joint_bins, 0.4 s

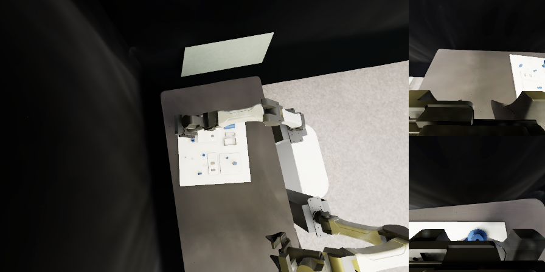R joints -8 137 114 -23 0 0, 595 -333 46, 69 -9 -72, -13 -99 0, 48. L joints -1 71 71 -42 0 -1, 332 244 223, 74 -2 -67, -1 -100 2, 73. Camera 520 -124 1058, -2 -16 -99, -98 20 -1

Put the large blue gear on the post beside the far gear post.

128 130 128 125 128 128 166 128 128 128 128 128 128 251
